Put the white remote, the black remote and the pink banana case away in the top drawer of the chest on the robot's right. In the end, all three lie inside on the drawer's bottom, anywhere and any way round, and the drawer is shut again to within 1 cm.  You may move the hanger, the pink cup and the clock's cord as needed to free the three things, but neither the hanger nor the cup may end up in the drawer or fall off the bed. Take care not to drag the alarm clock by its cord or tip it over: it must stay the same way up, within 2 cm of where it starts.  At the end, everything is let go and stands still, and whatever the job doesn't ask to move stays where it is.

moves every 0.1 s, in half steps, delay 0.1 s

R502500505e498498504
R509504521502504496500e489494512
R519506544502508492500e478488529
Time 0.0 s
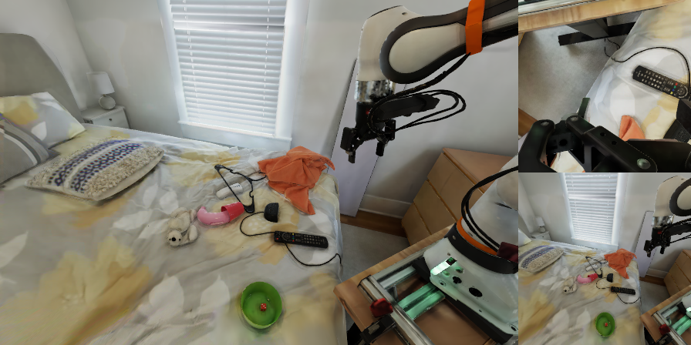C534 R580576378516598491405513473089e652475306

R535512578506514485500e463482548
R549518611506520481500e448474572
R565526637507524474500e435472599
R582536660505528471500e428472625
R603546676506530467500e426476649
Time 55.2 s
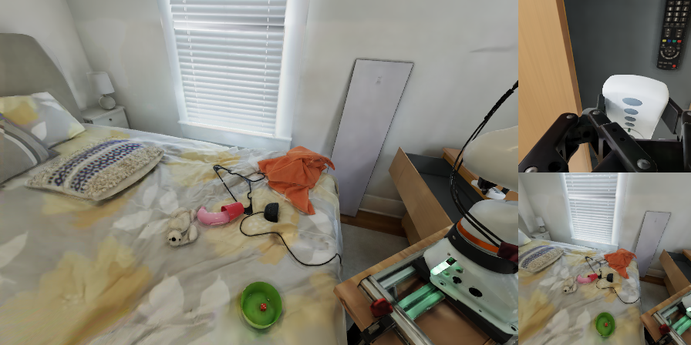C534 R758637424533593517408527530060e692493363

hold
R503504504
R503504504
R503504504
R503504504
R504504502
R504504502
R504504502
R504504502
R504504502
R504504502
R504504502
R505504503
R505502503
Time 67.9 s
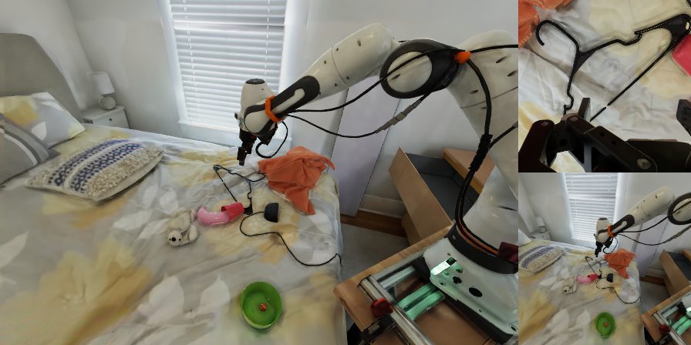C534 R485620446488598514473511404089e584513374

R358498305484460505500e447532442
R374498313485464506500e453530443
R402500349488470505500e463528455
R437504407491478504500e474524472
R466506461494486503500e486520492
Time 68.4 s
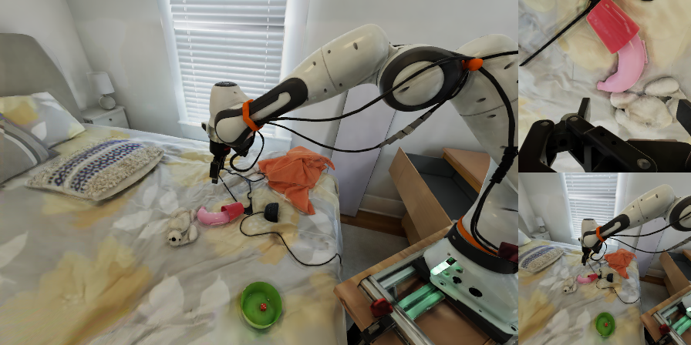C534 R462618410485599504493503400089e576515363

R484508496494492503500
R493510510495496504500
R493510510495496504500
R492508507495496504500
R491508504495496504500
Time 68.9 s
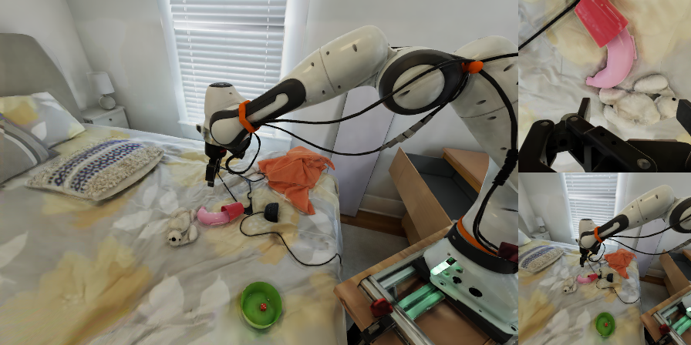C534 R461618407484599503495502400089e575516361

R491506504496496503500
R494506503
R495504502
hold
hold
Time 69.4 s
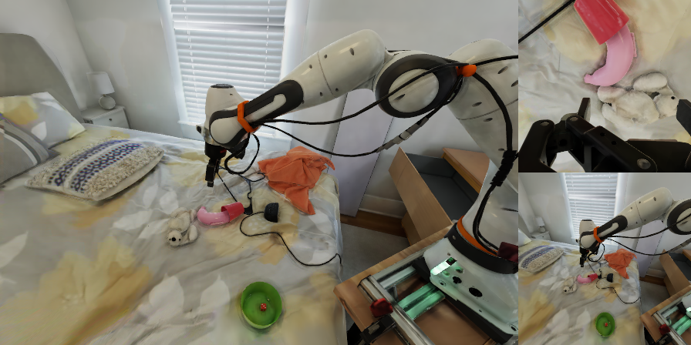C534 R459619408483599501497500400089e575518362

hold
R502498496
R502498496
R502498496
hold
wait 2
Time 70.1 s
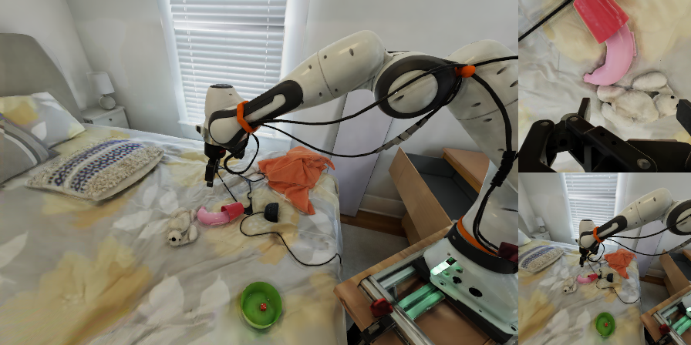C534 R459619407483599501497500400089e574519363

hold
R499522502502502501500e498510504
R491582504503506504500e487544516
R482656504503510506500e477592531
R476716503505514512500e471634541
R475732500503518515500e474652543
R475688500503516515500e482634533
R475610505502512513500e490592522
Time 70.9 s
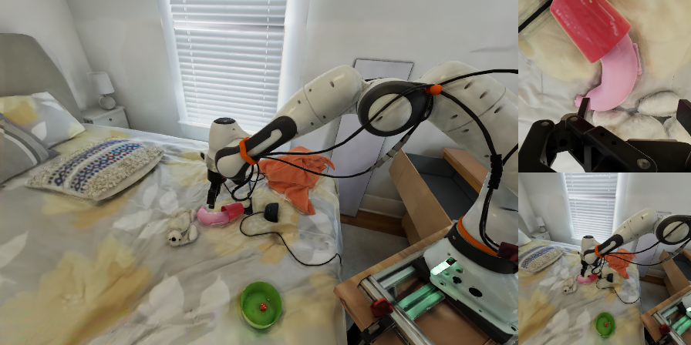C534 R459648405481598501493500400089e572532367

R475542509503508511500
R475498512502504508500
R481484510503504506500
R486490509504502505500
R494498506
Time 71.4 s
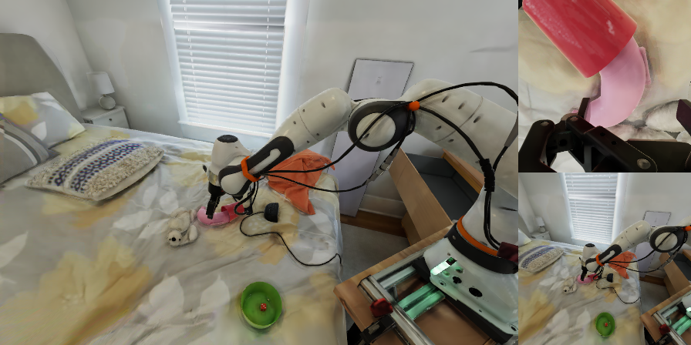C534 R456658405477597501489499401089e571542369

R498504504
R499504502
R500504500
R500504500
R503504499
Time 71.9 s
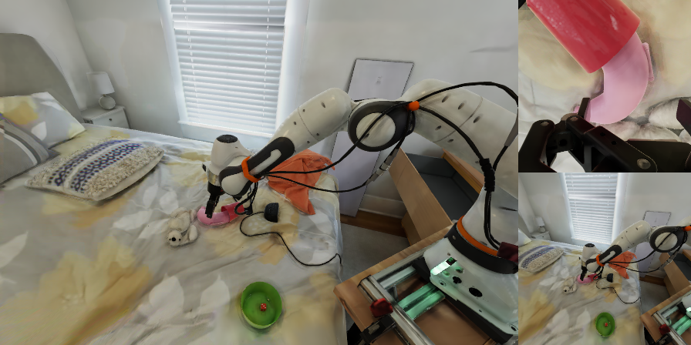C534 R456657406476597503489500401089e571542369

hold
hold
hold
hold
hold
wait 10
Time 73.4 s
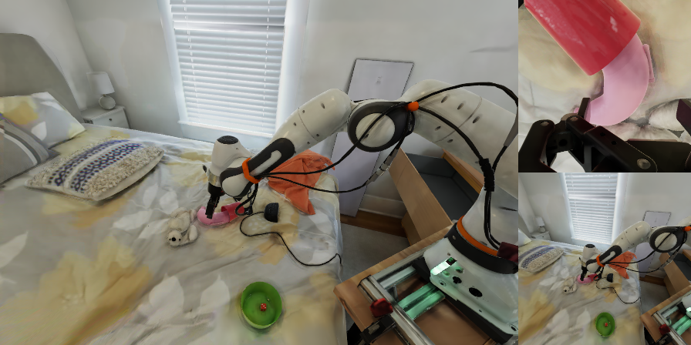C534 R456658406476597503489500401089e571542369

hold
hold
hold
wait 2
R495524502500500500494
R489546503500500500494
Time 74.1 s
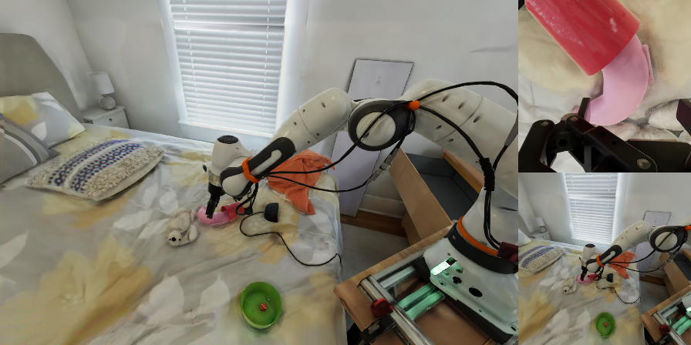C534 R456658406476597503489500401089e571542369

R482568504500500500490
R476582507500500500495
R471574507
R469562506
R470548504
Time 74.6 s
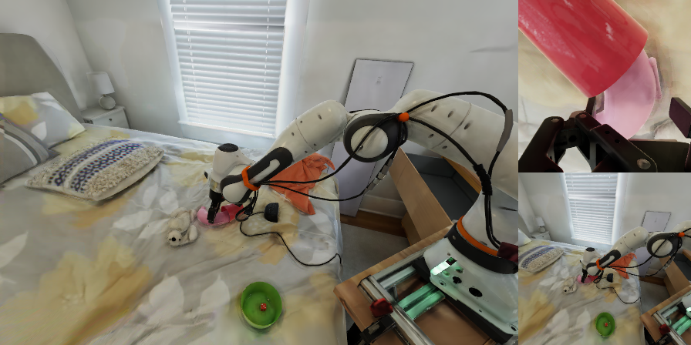C534 R456667406477597502487499401078e570550369

R471538503
R476526503
R479520500
R485514499502498501460
R488512498500498500460
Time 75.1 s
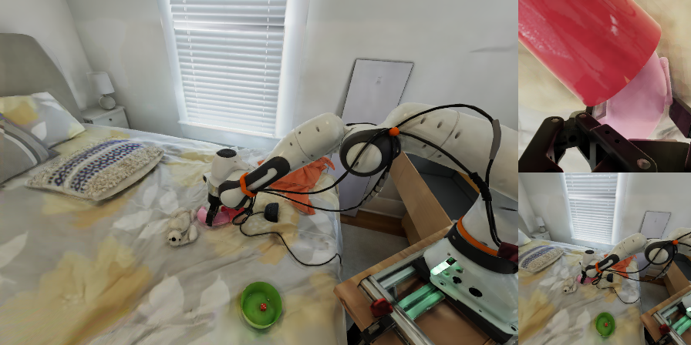C534 R454671407476597503487500401077e570558368

R488512496501498498460
R488512496501498498460
R487508500502498501460
R487508500501498503460
R487508500501498503460
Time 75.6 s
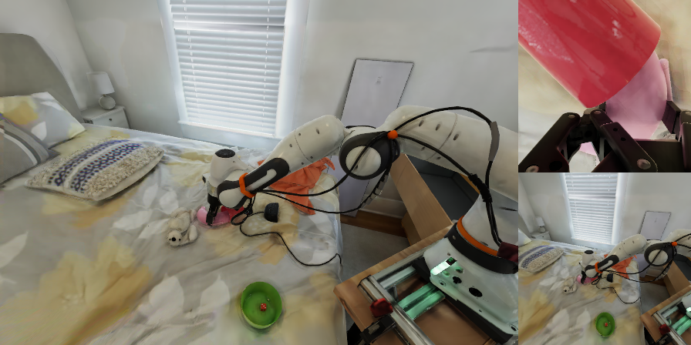C534 R454672407477597502488500401057e570560368

R487506500
R487506500
R487506500
R489506499
R488488498491500516490
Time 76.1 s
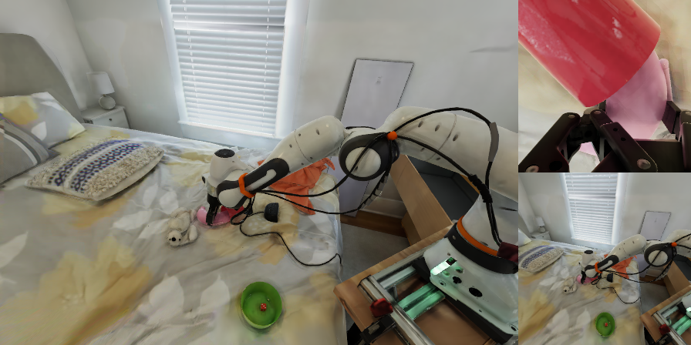C534 R454672407478597502488500401057e570560368

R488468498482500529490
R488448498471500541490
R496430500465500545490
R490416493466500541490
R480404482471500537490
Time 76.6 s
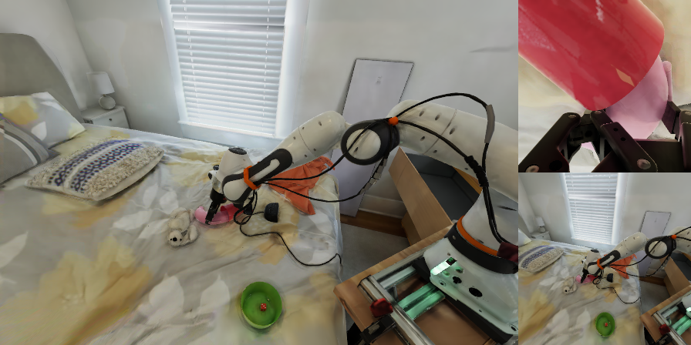C534 R451669406461592489490484402057e573557375

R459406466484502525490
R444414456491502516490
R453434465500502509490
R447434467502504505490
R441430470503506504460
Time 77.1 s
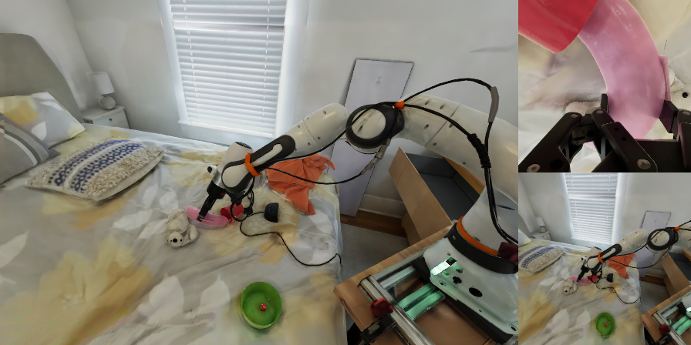C534 R445658397451584479495473404050e576551379

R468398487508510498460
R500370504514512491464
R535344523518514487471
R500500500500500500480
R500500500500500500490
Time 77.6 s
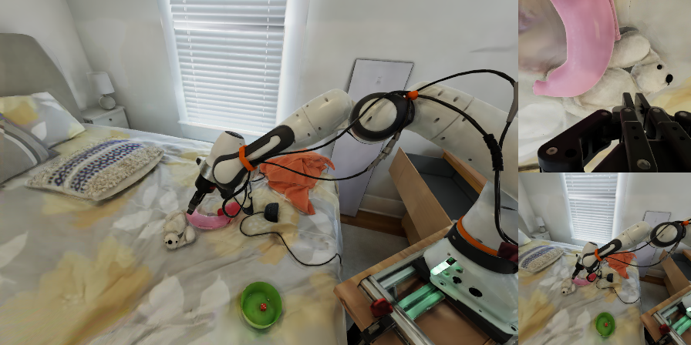C534 R438642391451585483493477403005e573543374

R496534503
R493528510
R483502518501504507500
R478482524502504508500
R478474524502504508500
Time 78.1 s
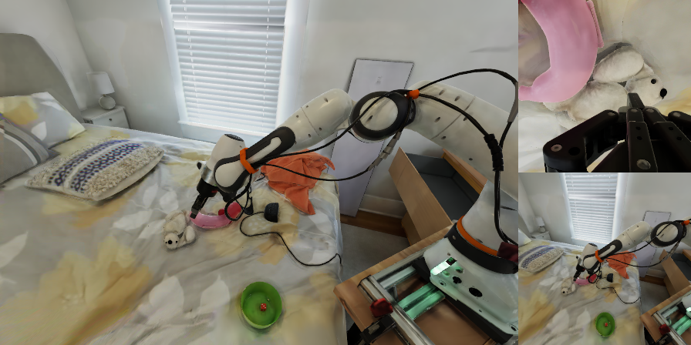C534 R441647388453586481494475403000e573543374

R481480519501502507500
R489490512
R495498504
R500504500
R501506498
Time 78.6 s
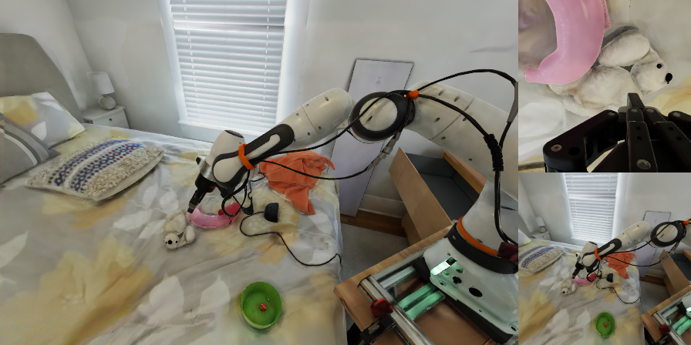C534 R438644391450585482494476403000e573543374

hold
hold
hold
hold
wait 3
R511506508506500494518
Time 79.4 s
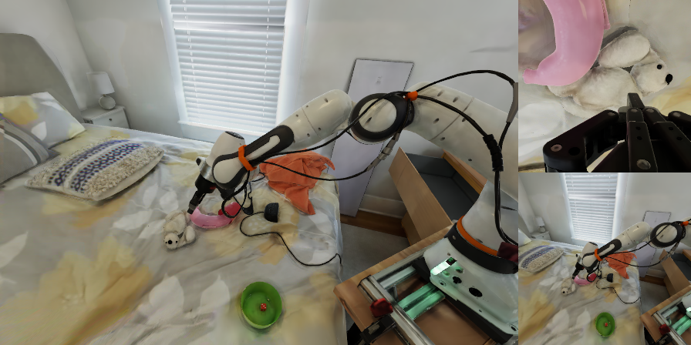C534 R438645391450585482494476403000e573544374

R522512519510500490518
R531520526517498484533
R538522530520498479524
R541520529523498478533
R542516527522500476524
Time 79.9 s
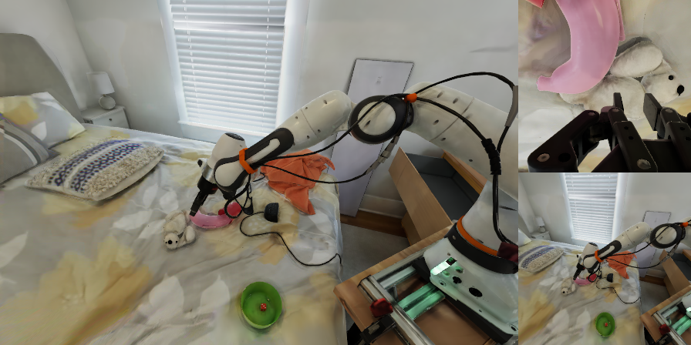C534 R441648394453587486494481402033e573544374

R544512528522500476534
R543510526520500476525
R540506524516502479516
R533502518512502482507
R531500514511502483517
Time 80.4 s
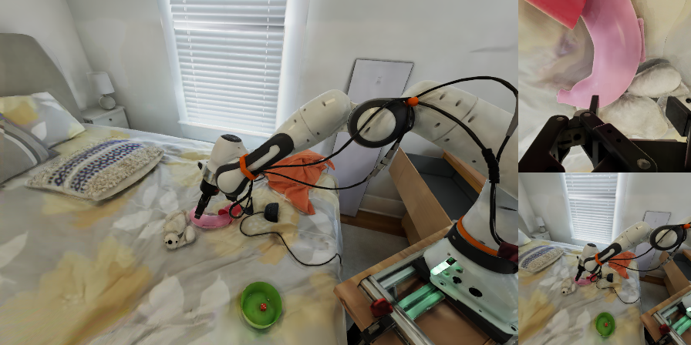C534 R445652398461592494495491401072e571543371

R531500514511502483517
R531500514513502484517
R532500517513504484511
R531500514513504484500
R528496511510504485500
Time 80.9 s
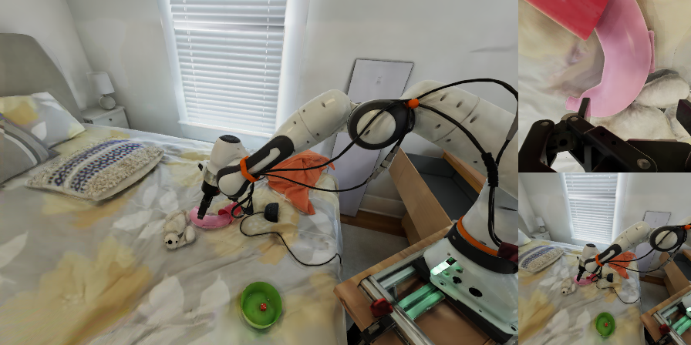C534 R447654400464593498495496400089e571543370

R526494507507504488500
R522490505506504489500
R521490507506502489500
R522490505506502489500
R520490504506502489500
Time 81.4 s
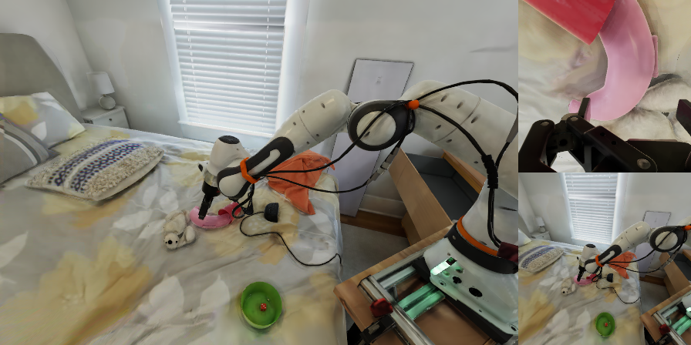C534 R448654401466594500495498400089e571542369

R517490502505504491500
R514494499503502495500
R511498497
R508502498
R503502499
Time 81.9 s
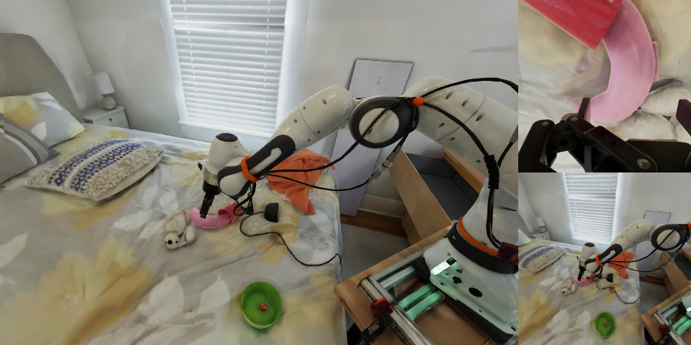C534 R451653402470595502494500400089e571540369

hold
hold
hold
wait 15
R513520498499486502500
R524538493500472504500
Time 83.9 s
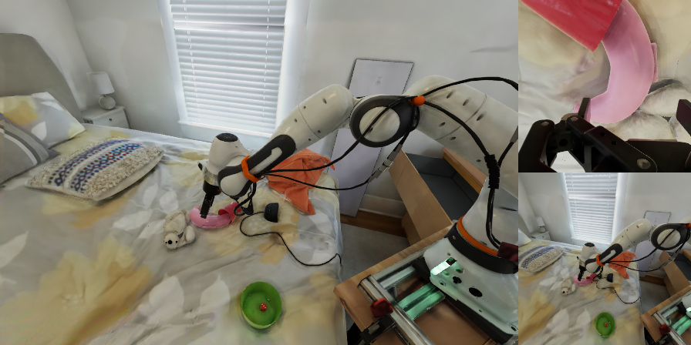C534 R451653401470595502494501400089e571540369

R528556490500466504494
R531568489500468504494
R515572490501478503495
R499572488501486503500
R490558490501492503500
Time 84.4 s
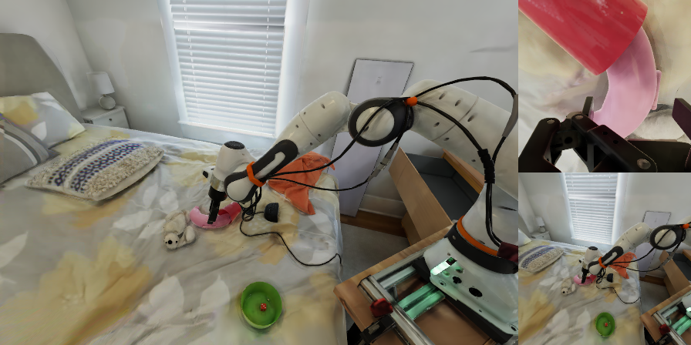C534 R455662400468595497510501401083e572543373

R482546495
R479538500
R478534502
R482526499
R488520498
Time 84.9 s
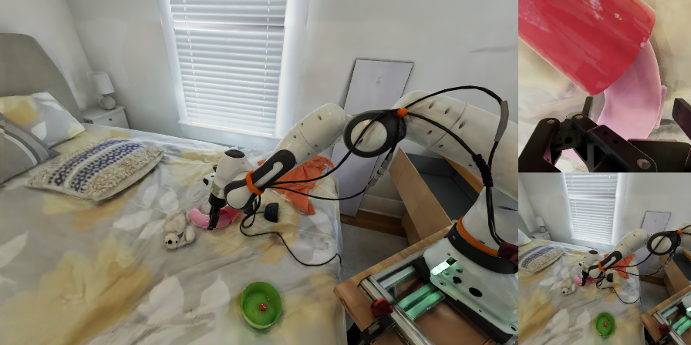C534 R453669399467594496512500401083e572550372

R492514498501498498460
R494510499501498498460
R496510498501498498460
R499510497501498498460
R500510496502498496460
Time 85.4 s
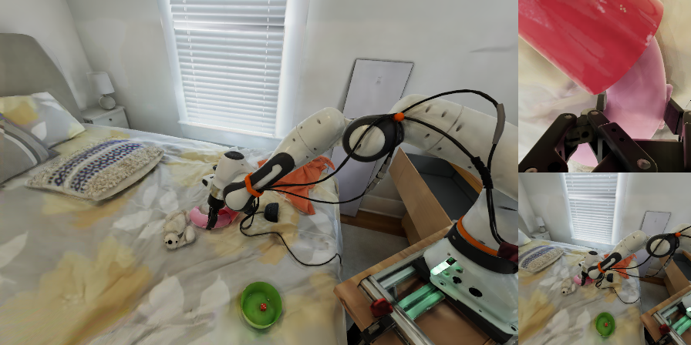C534 R452670400466594497512501401058e571553372

R502510496502498496460
R502510496501498498460
R502510496501498498460
R504510497
R505510496
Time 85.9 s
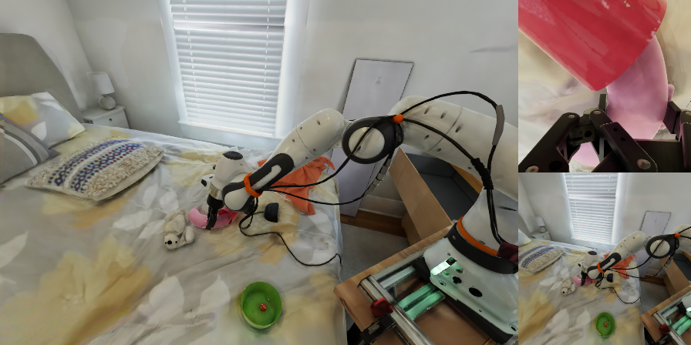C534 R451670400467594497513501401057e571554371

R505510496
R505510496
R505496496489500508490
R505482496480500516490
R503468495471500525490
R505456496465502531490
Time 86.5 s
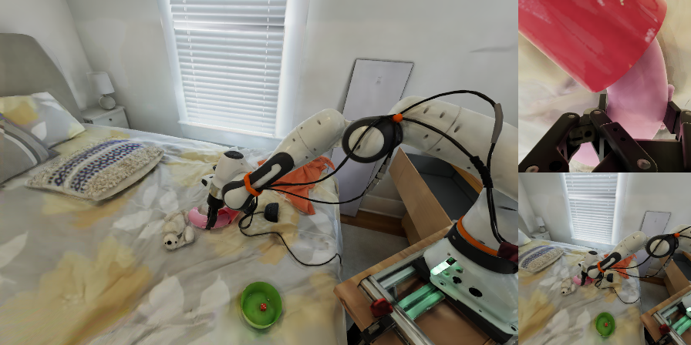C534 R451669399465593493514498401057e572554373

R499442493464502533490
R494432485465502536490
R475430466474502527490
R460430449484502521490
R447432435491502513490
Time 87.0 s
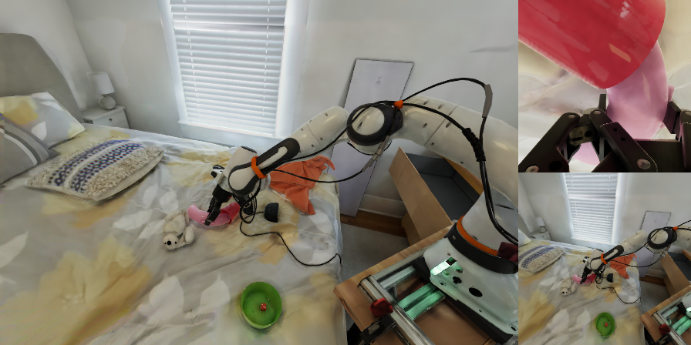C534 R450663398451584476515481403057e579554383

R438432426495502509490
R461410445503506504490
R484386466508510498490
R519360494511514492490
R552346512516514488490
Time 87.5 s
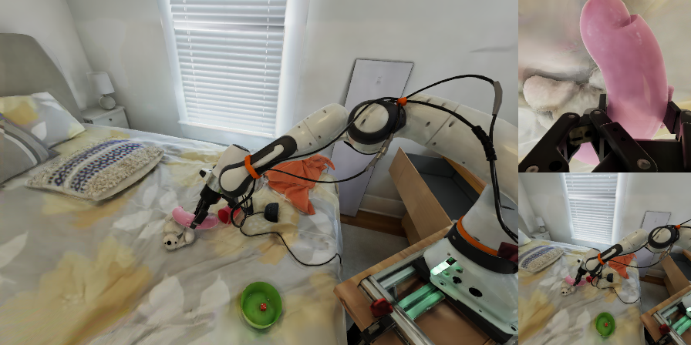C534 R440652385448581474517480403057e576549379

R578342524517514484490
R579384522512512486490
R590390519513514484490
R594390515513514484490
R600376513514514483490
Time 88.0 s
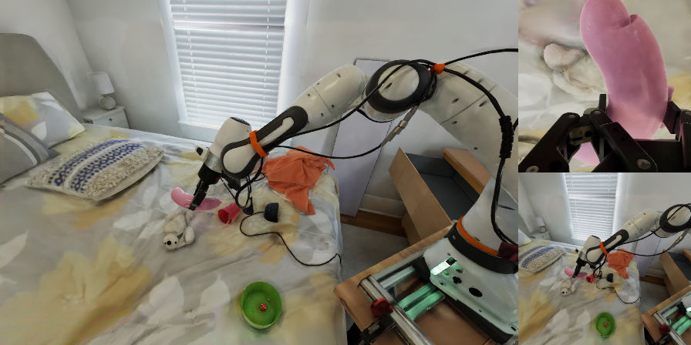C534 R445630387451585483511487401057e579526377

R603358512517514482490
R588388509513512484490
R591388508514512483490
R593388509514514483490
R596376511516514483490
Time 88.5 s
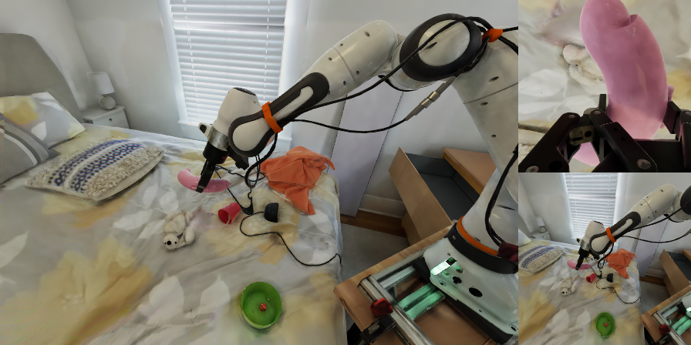C534 R454610389457590492506494400057e586507371

R582400508514512487490
R568432505510510490490
R555468503508508493490
R544490503505506496490
R535496503504506497490
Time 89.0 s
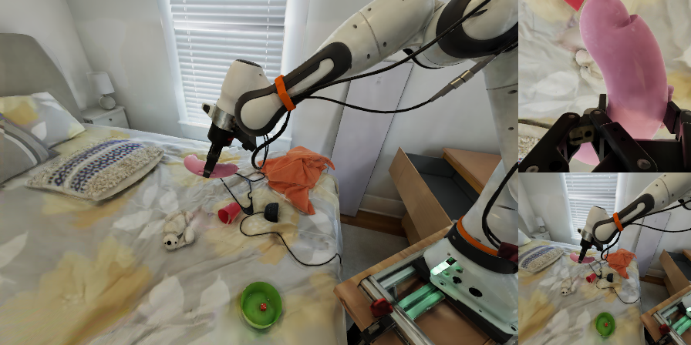C534 R461597390462592498503499400057e593496365

R529492505503506499490
R523488503
R518488501
R513494498
R505500498
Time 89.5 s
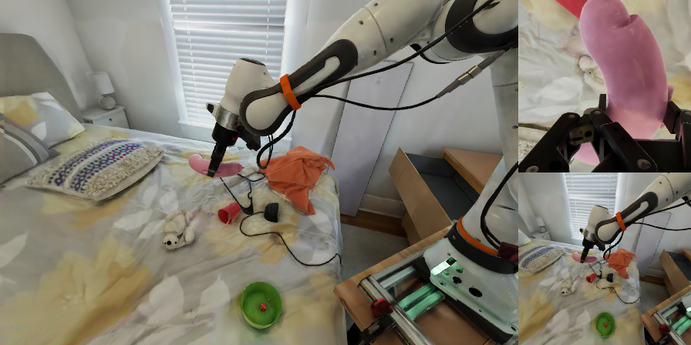C534 R464596391463593500500500400057e594494364

hold
R496504503
R495504504
R494502503
R493502501
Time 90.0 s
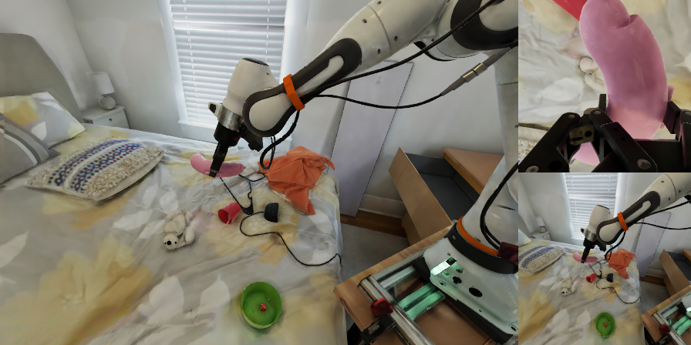C534 R466596391462593500500500400057e595493364

R494502499
R492502498
R492502498
R492502498
R494502499
R493502501
R495500502
R495500502
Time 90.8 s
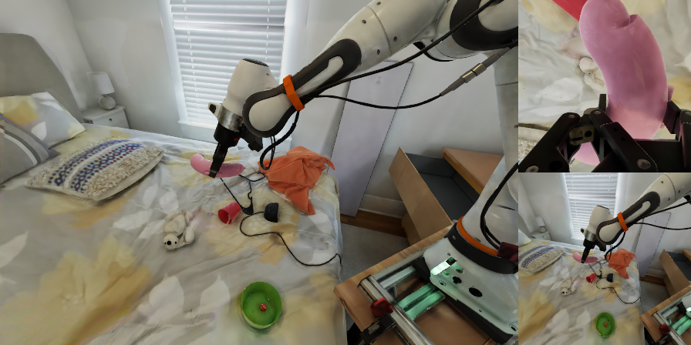C534 R465596390462593500500500400057e595493364

R496498503
hold
hold
hold
hold
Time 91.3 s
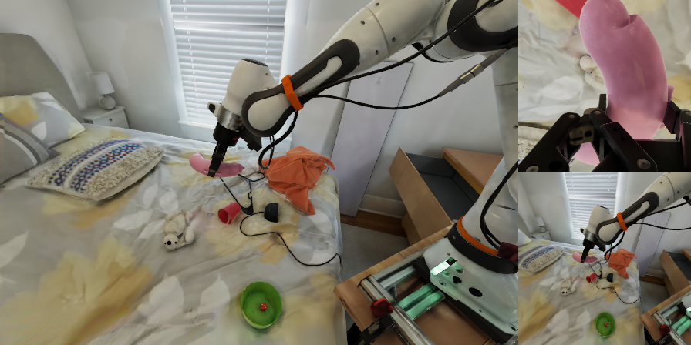C534 R464596391462592500500500400057e595494365

hold
R507502513501500498490e501500503
R522508553501506498490e507502513
R546516613500516496490e513506530
R581526687500526496490e525510550
R623538753499536493490e536514567
R599530695498528495490e529512552
